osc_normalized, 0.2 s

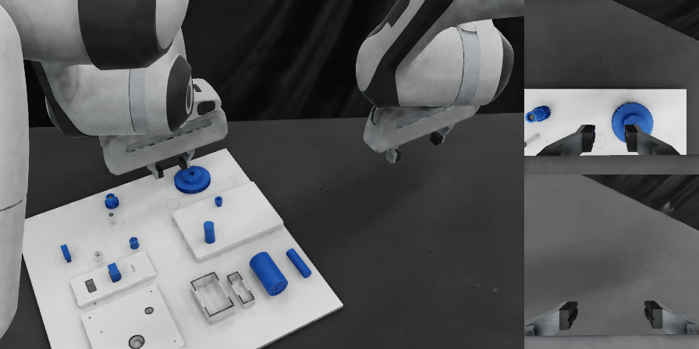R 529 -266 105, 0 0 -100, 39 -92 0, 76. L 574 131 53, 0 1 -100, 39 -92 -1, 33. Camera -123 48 706, 71 -7 -70, -10 -99 0

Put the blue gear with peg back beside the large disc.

[0.000, 0.000, 0.000, 0.000, 0.000, 0.000, -1.00, -0.083, 0.259, 0.002, -0.003, -0.012, -0.010, 0.31]
